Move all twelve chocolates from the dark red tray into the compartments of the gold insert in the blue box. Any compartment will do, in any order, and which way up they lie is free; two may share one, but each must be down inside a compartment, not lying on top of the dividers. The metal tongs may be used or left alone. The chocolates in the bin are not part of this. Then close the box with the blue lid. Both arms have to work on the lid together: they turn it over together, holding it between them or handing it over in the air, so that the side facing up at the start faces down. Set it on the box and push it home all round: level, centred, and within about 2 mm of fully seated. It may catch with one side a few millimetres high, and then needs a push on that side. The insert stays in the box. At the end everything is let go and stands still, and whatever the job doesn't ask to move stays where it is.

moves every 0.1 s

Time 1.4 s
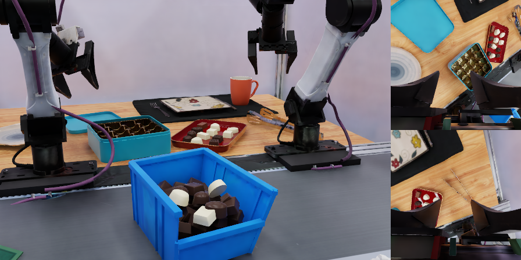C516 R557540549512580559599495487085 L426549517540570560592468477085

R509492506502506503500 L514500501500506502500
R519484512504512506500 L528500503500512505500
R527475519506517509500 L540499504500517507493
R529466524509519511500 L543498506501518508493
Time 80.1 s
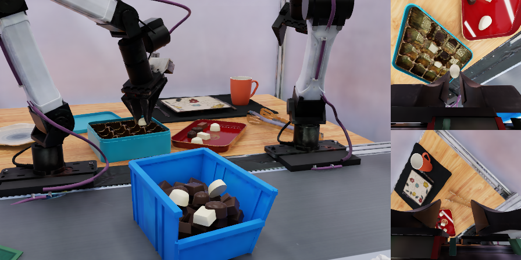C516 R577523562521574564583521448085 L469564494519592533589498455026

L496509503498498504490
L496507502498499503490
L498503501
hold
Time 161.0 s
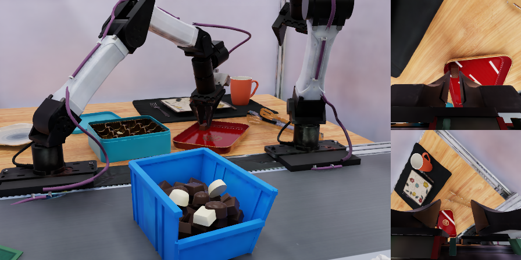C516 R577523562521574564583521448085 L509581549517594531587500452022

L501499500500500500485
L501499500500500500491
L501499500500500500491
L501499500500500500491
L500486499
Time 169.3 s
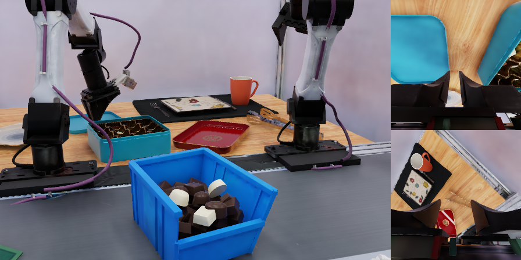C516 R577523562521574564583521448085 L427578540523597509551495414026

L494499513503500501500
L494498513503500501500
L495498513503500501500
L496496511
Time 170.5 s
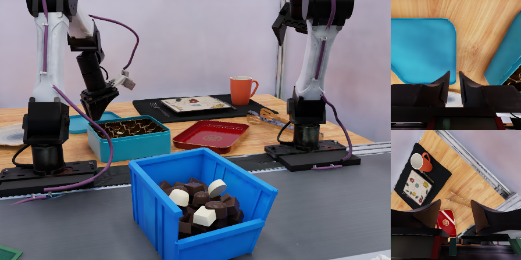C516 R577523562521574564583521448085 L425579544522597512551499414026

L499498498
L500499498
L500499498
L500499498
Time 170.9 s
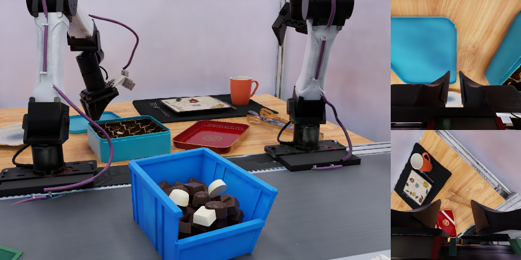C516 R577523562521574564583521448085 L425579544522597512551499414026

L501499498
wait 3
L501502499
L501505497
L501506497
L501509497
L501512496
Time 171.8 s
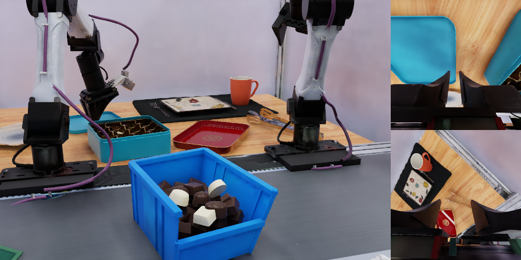C516 R577523562521574564583521448085 L425579544522597511551499414026

L501512496
L501512496
L501511497
L501511497
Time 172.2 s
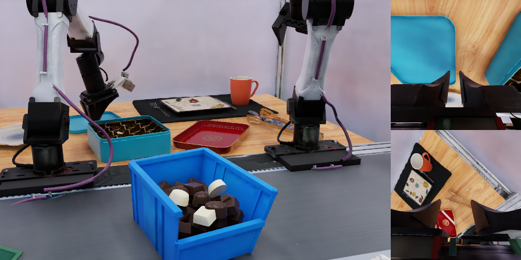C516 R577523562521574564583521448085 L425580544522597512551499414026

L501511496
L501510496
L501510496
L501510495
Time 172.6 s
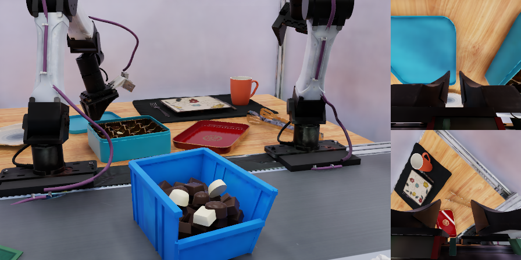C516 R577523562521574564583521448085 L425581544522597512551499414026

L501510495
L501509496
L501505498
L501503500
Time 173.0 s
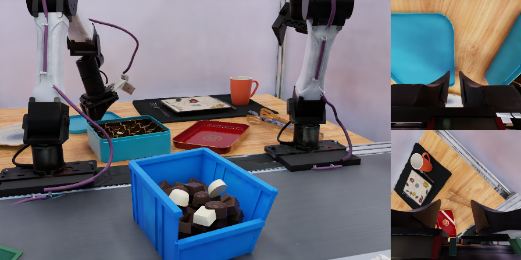C516 R577523562521574564583521448085 L425582543522597512551499414026

L501503500
L501502499
L501502499
L501501498
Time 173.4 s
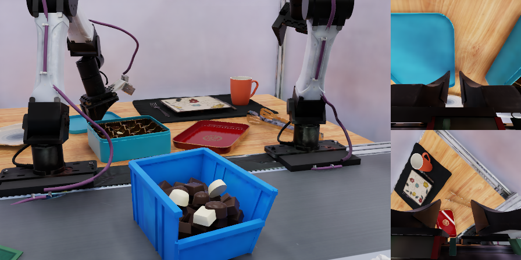C516 R577523562521574564583521448085 L425583543522597512551499414026

hold
hold
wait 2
L500500500500500500474
L500500500500500500474
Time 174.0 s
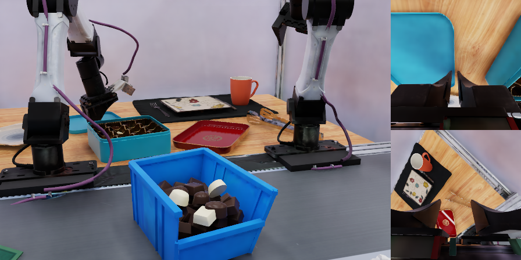C516 R577523562521574564583521448085 L425583543522597511551499414009

L500500500500500500485
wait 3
R489503506498499507500 L500488500
R478505512497498513500 L500476500
R467508518496497520492 L500463501
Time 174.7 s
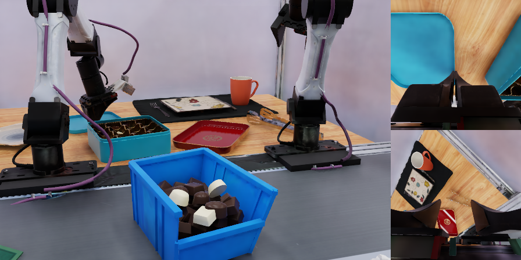C516 R575525564517577562582524447084 L425582542522597511551498414002

R459507521496496524492 L500449501
R453504521496495527490 L502440505
R450501521496495529495 L504435507503499500499
R449499520495496530493 L510439509510500501499
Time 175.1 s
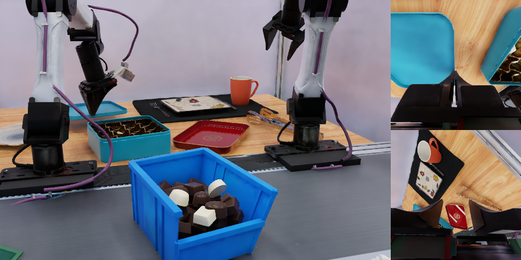C516 R565529570498582557576538447073 L425571544522597510551498414002

R449499519494496531495 L516446509515499502499
R448497518493497531493 L523455511521500504499
R448495517492497531500 L527461517526499504499
R449493516492497531494 L528468525529498505499
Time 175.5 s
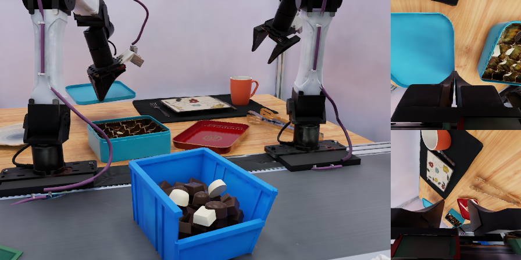C516 R553532575476584548565551443065 L433561545519595523548512413002

R451491514491497531500 L528471533532497504499
R452490513490498531494 L528470539535496504499
R453488512489498530500 L529467541537496504499
R454487510488497530494 L529462543538496503499
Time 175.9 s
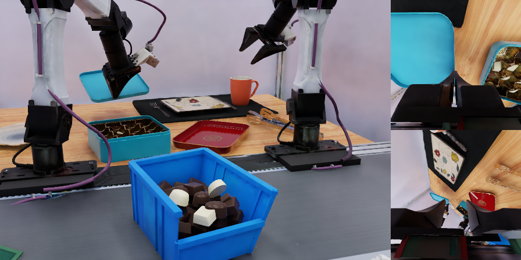C516 R541533579455580539551559437059 L443560550515589544544534417002

R456486509487497530500 L529458545539496502499
R458486508486497530495 L529456546540495501499
R459485507485497529500 L529454545541495501499
R460484506484497529500 L530452545541495501499
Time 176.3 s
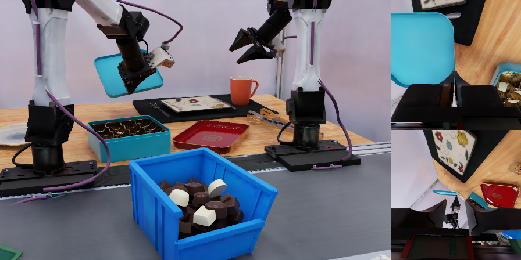C516 R533534582439574530538560429054 L452557556513577562540554426002

R462482505483497529500 L530450545542496500499
R465482504482497529495 L530450545542496500499
R467481504481497528495 L529455544541496501499
R470481504480496528495 L529458541540496502499
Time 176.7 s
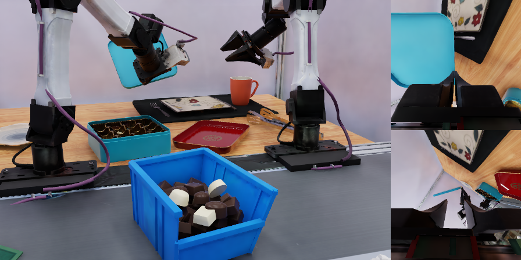C516 R524533585422561517524553419049 L464552566512553584536576447002

R471480504480496528500 L529455539540497502499
R478481501485496522500 L519455531533496499499
R481481499486496521500 L516452528532496498499
R483480499487496519500 L514451525530496497499
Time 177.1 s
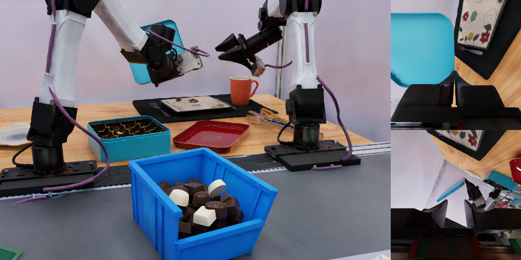C516 R519532587413549509516544412048 L473549573512534593532588464002

R484480500487496519500 L515454524529496498499
R487484499489497516500 L511459519524497497499
R488486499489497514500 L512457517523497496499
R489485498490497513500 L512451516523498495499
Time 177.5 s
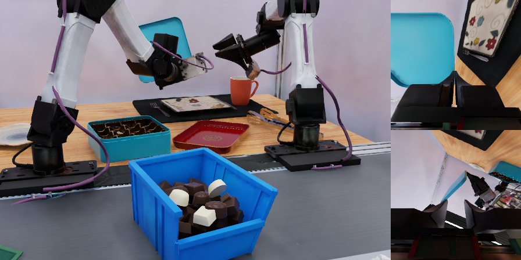C516 R517531589409541505512538408048 L475549576511522597528593475002

R490487498490496513500 L511450516522497494499
R490488498491496513500 L511453515521498494499
R491487498492496512500 L510456514519498494499
R491486498492497512500 L509457513519498494499
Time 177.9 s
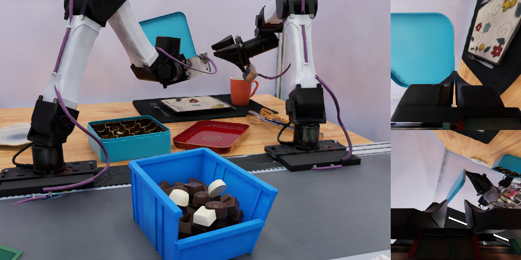C516 R516531589407536502511534406048 L478547579511513598527595484002

R491486498492497512500 L509458512518498494499
R492487498493497511500 L508459511517498494499
R493489496493497509500 L506460509515498494499
R494491496494497508500 L503460507514498494499
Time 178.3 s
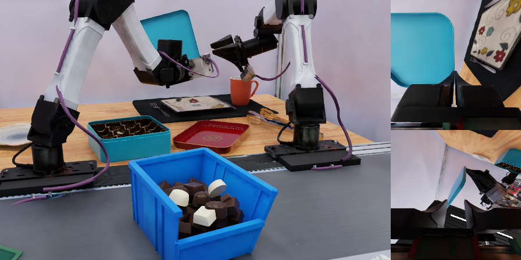C516 R515529590405532501510531406048 L480546581512508599526596489002

R495491495495497507500 L502462506512498493499
R495491495496497507500 L502464505512498493499
R495492495496497506500 L501465505511498493499
R495493496496497506500 L502468505510498494499
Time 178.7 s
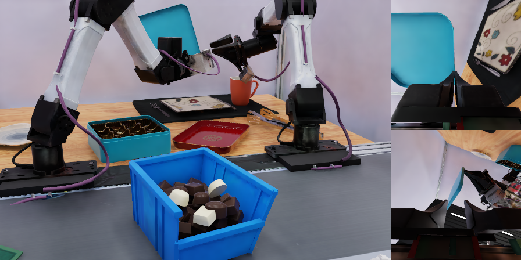C516 R514529589404529499510530405048 L481541582511502599529596495002

R497494497497498504500 L501477503507499495499
R499495498498499503500 L500488501504499497499
R501496499 L500496499
R501497499
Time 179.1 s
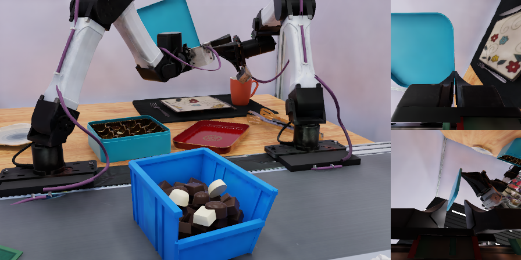C516 R513528589403526497510529405048 L481536582509496600532595500002

hold
L500502500
hold
hold
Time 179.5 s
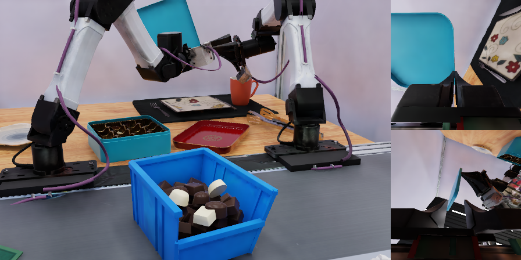C516 R513527589403525497510528405048 L481536582509496600532595500002

hold
L499502500
L499502500
L499502500
hold
L500502499
hold
L500502499
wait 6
R494498499493499498494
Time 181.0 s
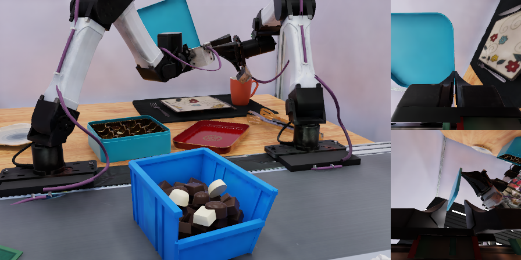C516 R513527589403525497510528405047 L481537582509497600532595500002

R489497498485498497494
R484496498478497496493
R480504497472496496500
R478515496470497495494
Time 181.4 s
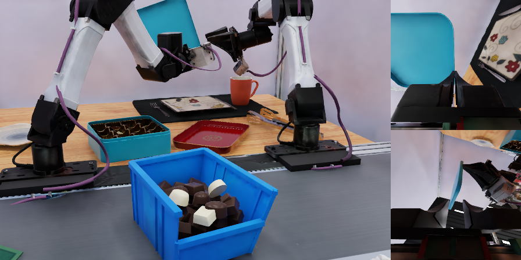C516 R509521589404526492513518403039 L481537582509497600532595500002

R480519496472498495500
R484517496477499496500
R486513499484499497495
R488513501489500497500
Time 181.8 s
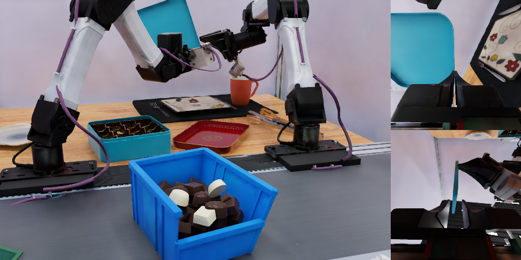C516 R505521587404526486515502401035 L481537582509497600532595500002

R487514501492500498500
R487514501494500498500
R486515500495500498500
R490513500496500498500
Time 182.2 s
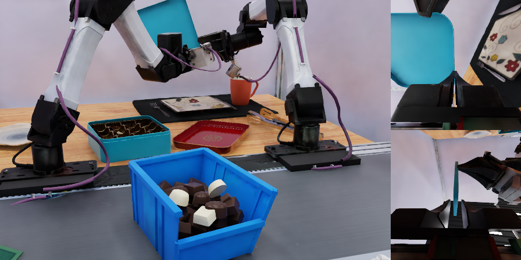C516 R502522587405526485515496401032 L481537582509497600532595500002

R493512500497500498500
R496509500
R497509499
R497509499
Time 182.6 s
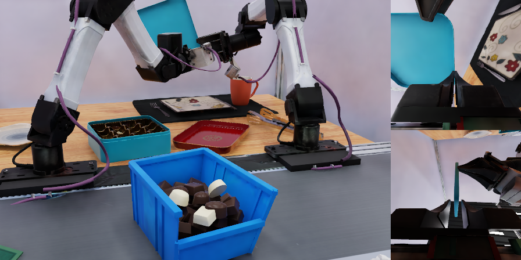C516 R501523588405526485514495401032 L481537582509497600532595500002

R497509499
R497509498
R498507498
R498505499
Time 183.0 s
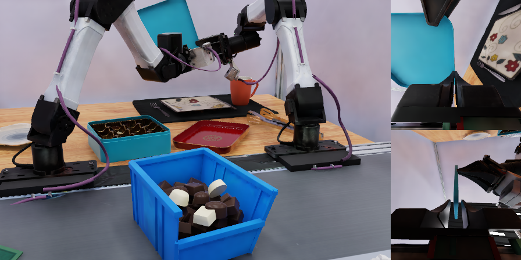C516 R501525587405527484514494401032 L481537582509497600532595500002

hold
hold
hold
hold
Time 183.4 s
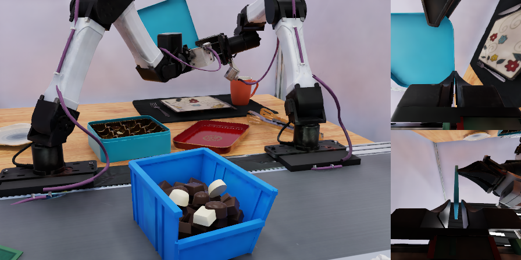C516 R501525587405527485514494401032 L481537582509497600532595500002

R500500500500500500468
R500500500500500500468
R500500500500500500480
R501500500500500500488
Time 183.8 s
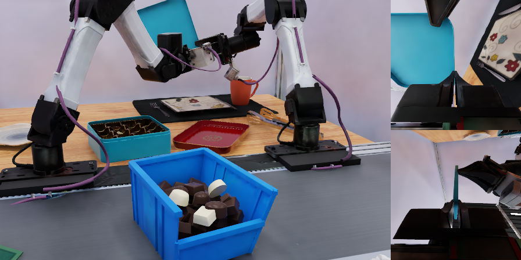C516 R501525587405527484514494401012 L481537582509497600532595500002

R501500500500500500488
R501500500500500500488
L500499500500500500515
L500499500500500500515
L500499500500500500513
hold
